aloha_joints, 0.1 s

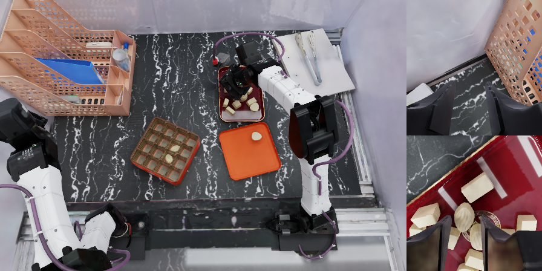R joints 21 131 104 -38 -17 -29, 473 -93 30, 28 41 -87, 81 -58 -1, 36. L joints 28 60 54 -22 -28 -22, 259 518 245, 47 78 -42, 88 -46 13, 40. Camera -10 23 894, 34 0 -94, -1 -100 -1
[0.489, 1.053, 0.949, -0.385, -0.487, -0.387, 0.43, 0.363, 2.295, 1.821, -0.659, -0.294, -0.514, 0.39]

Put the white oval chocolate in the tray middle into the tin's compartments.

[0.489, 1.053, 0.949, -0.385, -0.487, -0.387, 0.44, 0.364, 2.294, 1.814, -0.661, -0.283, -0.508, 0.40]
